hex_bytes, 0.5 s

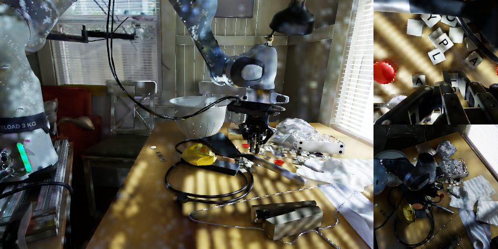R 242 294 738, 1 100 0, -71 0 70, 17. Camera 315, 0 27 96, 100 -1 0

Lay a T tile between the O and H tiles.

7FD8027FB800800800FFC
